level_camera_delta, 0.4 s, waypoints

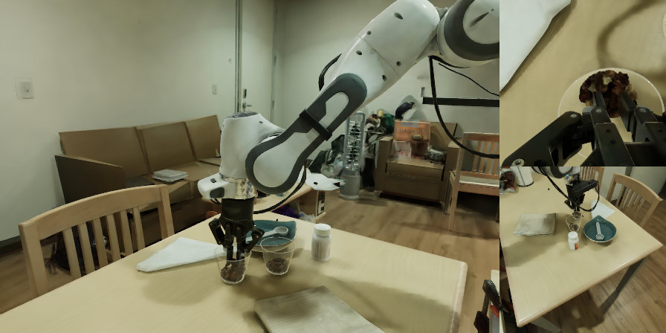R -29 408 749, -4 100 8, 92 7 -38, 20. Camera 459, 0 24 97, 100 -2 0

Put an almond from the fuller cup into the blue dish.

R494510504500499500501
